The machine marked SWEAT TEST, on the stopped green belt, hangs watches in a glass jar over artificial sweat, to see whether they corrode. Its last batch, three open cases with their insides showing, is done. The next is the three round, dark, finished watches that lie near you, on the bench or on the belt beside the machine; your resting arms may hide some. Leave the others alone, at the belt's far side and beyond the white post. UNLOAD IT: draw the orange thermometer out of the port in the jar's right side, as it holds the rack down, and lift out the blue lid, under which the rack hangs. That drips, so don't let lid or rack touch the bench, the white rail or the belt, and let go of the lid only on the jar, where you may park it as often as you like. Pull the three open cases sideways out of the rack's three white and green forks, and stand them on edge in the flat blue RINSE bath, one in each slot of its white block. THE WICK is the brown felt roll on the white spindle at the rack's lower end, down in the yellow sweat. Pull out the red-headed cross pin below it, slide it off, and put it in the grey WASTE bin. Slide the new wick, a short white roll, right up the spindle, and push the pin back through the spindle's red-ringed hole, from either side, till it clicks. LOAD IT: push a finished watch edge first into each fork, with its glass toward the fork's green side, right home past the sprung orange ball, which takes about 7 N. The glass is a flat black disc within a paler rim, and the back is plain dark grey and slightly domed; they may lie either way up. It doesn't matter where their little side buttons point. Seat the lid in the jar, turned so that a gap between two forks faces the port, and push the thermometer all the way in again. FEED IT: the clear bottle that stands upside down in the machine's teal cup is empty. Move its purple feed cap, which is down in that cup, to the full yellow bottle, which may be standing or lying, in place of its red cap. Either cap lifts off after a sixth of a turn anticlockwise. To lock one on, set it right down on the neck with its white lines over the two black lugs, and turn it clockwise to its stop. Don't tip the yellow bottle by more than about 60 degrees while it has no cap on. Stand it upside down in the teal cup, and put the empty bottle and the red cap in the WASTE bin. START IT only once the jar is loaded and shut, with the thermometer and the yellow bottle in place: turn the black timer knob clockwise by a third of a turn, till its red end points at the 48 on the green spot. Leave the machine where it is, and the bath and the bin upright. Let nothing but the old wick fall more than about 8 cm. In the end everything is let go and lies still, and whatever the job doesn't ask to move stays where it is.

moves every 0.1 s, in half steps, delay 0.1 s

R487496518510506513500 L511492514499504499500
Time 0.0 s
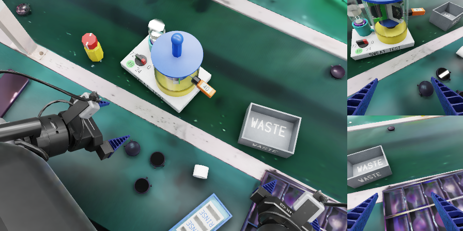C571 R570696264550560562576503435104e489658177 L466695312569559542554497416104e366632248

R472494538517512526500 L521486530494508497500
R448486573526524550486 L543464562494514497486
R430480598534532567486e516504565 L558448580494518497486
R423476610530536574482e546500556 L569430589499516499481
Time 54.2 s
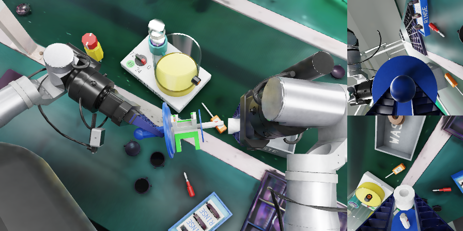C571 R536683303486598517501517402035e539617227 L494682296581513443509594534022e392653290

R510492507501486501490
R503498503
hold
hold
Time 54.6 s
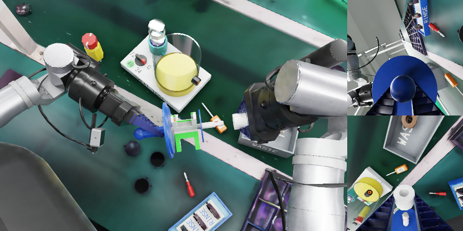C571 R538681304484597516511518402035e538613232 L494682296581513443509594534022e392653290

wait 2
R486488497
R473478490500498503490
R470484490
R473496492
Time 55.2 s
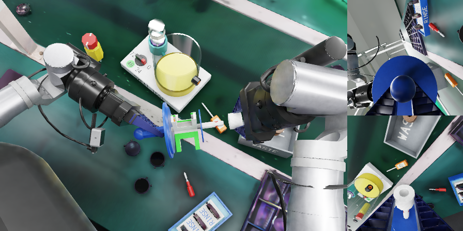C571 R534678304483597516511518402035e538614231 L494682296581513443509594534022e392653290

R473502495
R475504494e506500492
R468506495e507500490
R462506495
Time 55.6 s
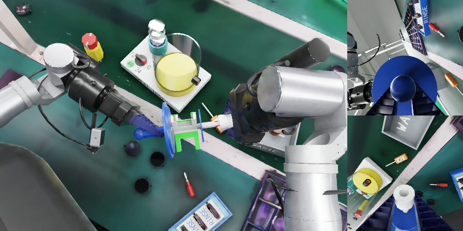C571 R528678303482597516511518402035e539615229 L494682296581513443509594534022e392653290

R459504495
R462506495
R472504497
R480504497
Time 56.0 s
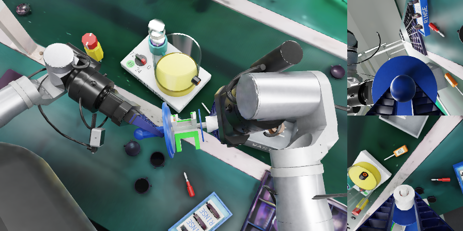C571 R521679302482597516511518402035e539617228 L494682296581513443509594534022e392653290

R492502497
R496502499e504494499
hold
hold
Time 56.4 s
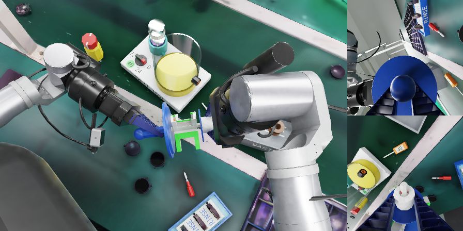C571 R519679302482597516512519402035e539617228 L494682296581513443509594534022e392653290

hold
hold
R501500499500502500516
R501500499500500500516
